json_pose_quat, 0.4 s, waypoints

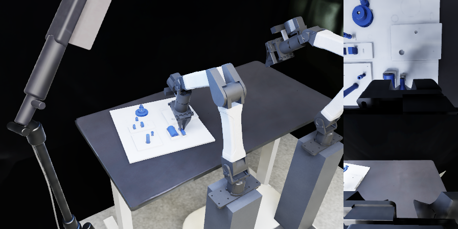R 339 -251 235, 77 0 -64, 1 -100 0, 74. L 362 241 43, 28 -5 -96, -19 -98 -1, 11. Camera -520 848 886, 69 -43 -58, -53 -85 0
{"right": {"position": [0.339, -0.251, 0.235], "rotation": [0.000, 0.906, 0.005, 0.422], "gripper": 0.074}, "left": {"position": [0.362, 0.241, 0.043], "rotation": [0.009, 0.985, -0.095, 0.145], "gripper": 0.011}}

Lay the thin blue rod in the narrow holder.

{"right": {"rotation": [0.000, 0.907, 0.005, 0.422]}, "left": {"position": [0.362, 0.239, 0.040], "rotation": [0.014, 0.985, -0.094, 0.147], "gripper": 0.000}}
